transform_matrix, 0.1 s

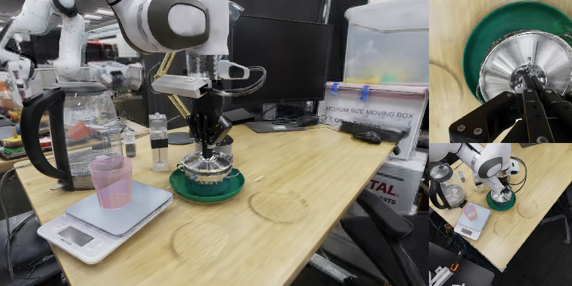R 592 -187 90, 2 -1 -100, 28 96 0, 4. Camera 142 -441 290, 84 44 -32, 47 -88 3
matrix: -0.959 0.283 0.016 0.592 0.283 0.959 -0.007 -0.187 -0.017 -0.002 -1.000 0.090; gripper: 0.004

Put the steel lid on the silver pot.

matrix: -0.959 0.282 0.011 0.593 0.282 0.959 -0.010 -0.189 -0.013 -0.006 -1.000 0.089; gripper: 0.000
